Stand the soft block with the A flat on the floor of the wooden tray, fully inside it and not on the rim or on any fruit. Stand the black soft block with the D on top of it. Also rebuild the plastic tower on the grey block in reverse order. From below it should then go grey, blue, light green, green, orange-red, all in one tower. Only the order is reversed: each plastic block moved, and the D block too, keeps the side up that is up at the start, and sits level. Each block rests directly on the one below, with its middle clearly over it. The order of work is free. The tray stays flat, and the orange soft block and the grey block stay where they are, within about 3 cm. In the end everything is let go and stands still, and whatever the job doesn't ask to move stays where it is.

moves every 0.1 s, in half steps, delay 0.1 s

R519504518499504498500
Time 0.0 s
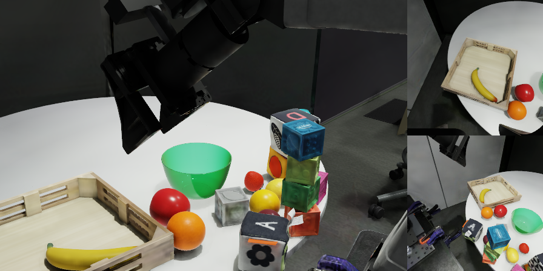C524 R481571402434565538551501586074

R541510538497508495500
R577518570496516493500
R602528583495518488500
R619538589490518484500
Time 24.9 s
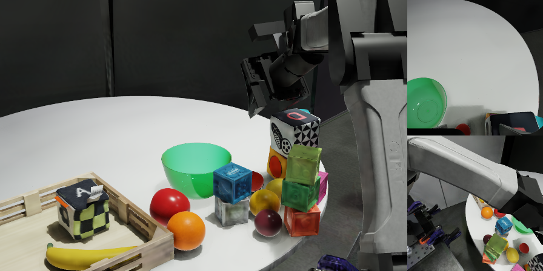C524 R535600502461562568587500550075

R572446526520490504500
R538466518513488504500
R514498508503488503500
R494514500499488502500
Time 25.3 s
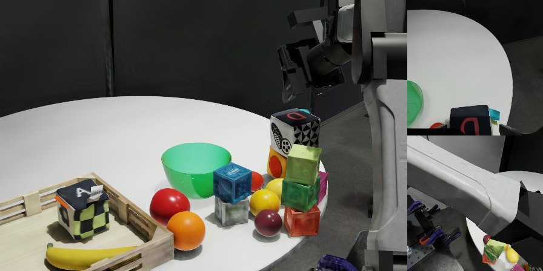C524 R550593506461555573587497549075

R490520497498490501500
R493516496496494501500
R493514496498494501500
R493514496
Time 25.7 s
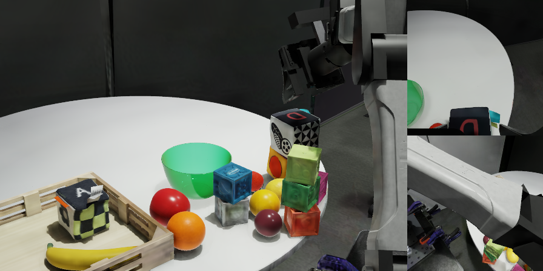C524 R550594507458555573586497551075

R495514496
R495514496
R497512497
R499506496
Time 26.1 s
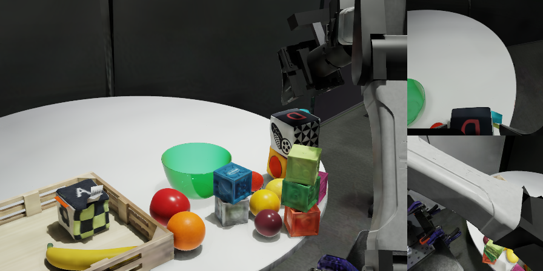C524 R549595506457555571585498553075

R499504496
R499502496
R499502496
R501502496
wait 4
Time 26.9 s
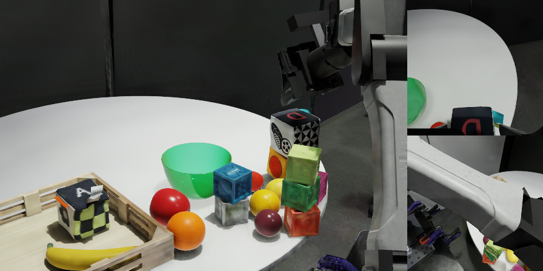C524 R549596506456555571584498553075

hold
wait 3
R500510500498502499500
R499524502494502500500
R499538502492502500500
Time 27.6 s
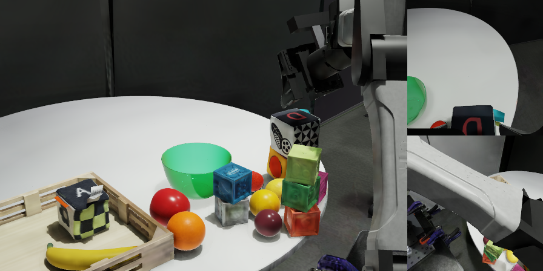C524 R549596506456556570584499553075

R501550502490502499500
R501554502489502501500
R501550502489502501500
R501542502492502500500
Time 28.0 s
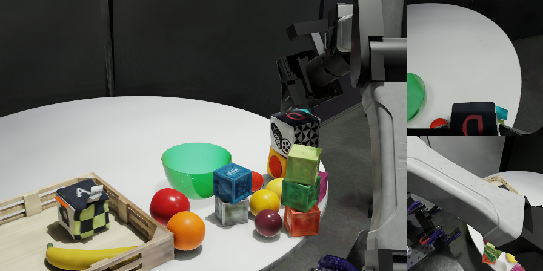C524 R549601505456558568584501553075

R501536502494502500500
R501526502
R503522503
R503520505
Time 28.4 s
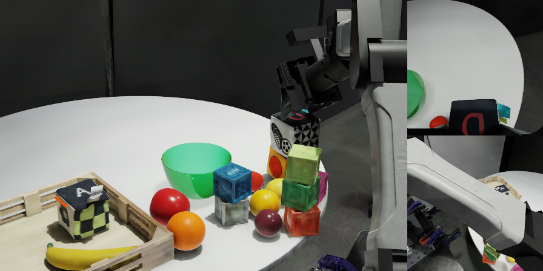C524 R549604505456559567584502553075

R501520504
R501520504
R503520505
R503516505
R503510505
R503502505
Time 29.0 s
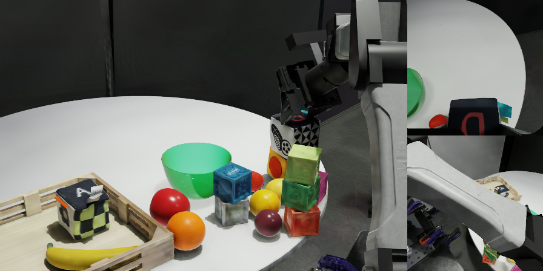C524 R549606505456561566584503553075

R503498505
R503496505
R503494505
R503494505
R501494504
R501494504
R501494504
R501494504
R499496502
R499496502500500500493
R499496502500500500493
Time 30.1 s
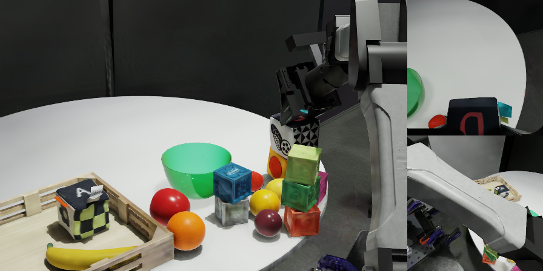C524 R549607505456561566585504553073

R499496502
R499496502
hold
hold
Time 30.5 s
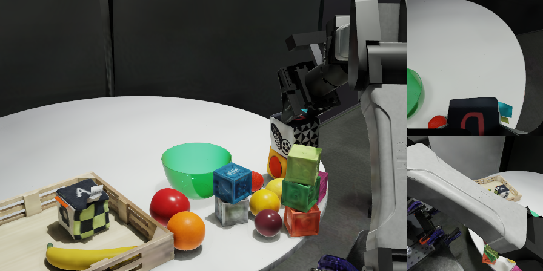C524 R549606506456560566585503553069

hold
hold
hold
hold
R499502496
R499502496
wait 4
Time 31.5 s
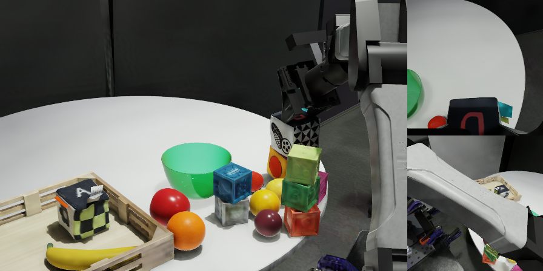C524 R549606506456560566585503553069

R501476498504500499500
R500450500509500499500
R471426491511498499500
R444400485513498500500
R396388472513496500500
R358384465514494502500
R339394457511494503500
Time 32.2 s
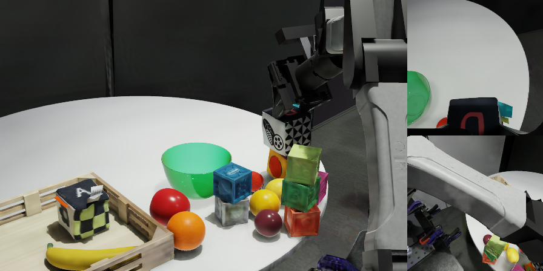C524 R541601504456561566584502554069

R344416450506496506500
R357440448501500504500
R368452445499502504500
R372456440
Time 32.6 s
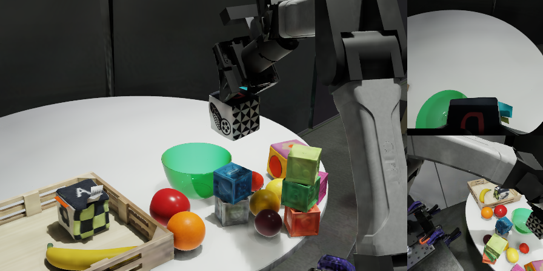C524 R510592497451560563580502560069

R369450435503504505500
R369448431506502506500
R370452425506502506500
R377462423508504507500
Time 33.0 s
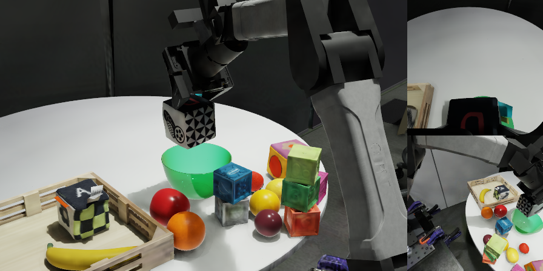C524 R489592488450561561578503562069

R379472423510504509500
R382478422512504510500
R380476426513504512500
R383472431515504513500
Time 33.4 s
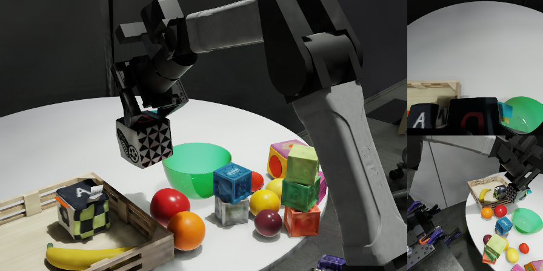C524 R468596473449564558577503564069

R386472436516504515500
R403482447514504515500
R419494457511506512500
R445502475508506509500
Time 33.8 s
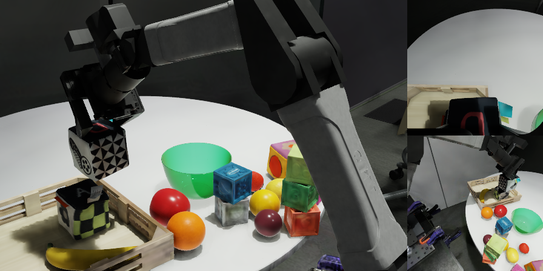C524 R450594461446559560575502566069

R460508486504506507500
R475508499505506506500
R484500505505504506500
R486490506506504508500
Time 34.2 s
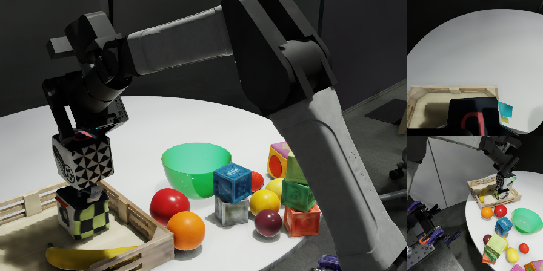C524 R445597457447559561576502565069

R486486506506502508500
R484486505506500508500
R484486504506500508500
R485488502504500507500
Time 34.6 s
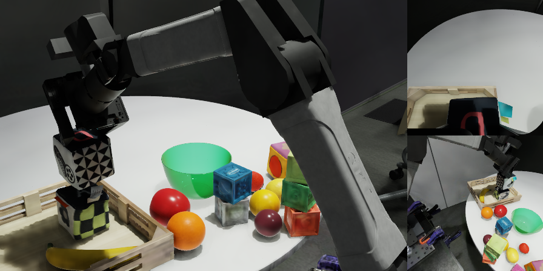C524 R445596458447558562577502564069

R489492501503500505500
R494496498
hold
hold
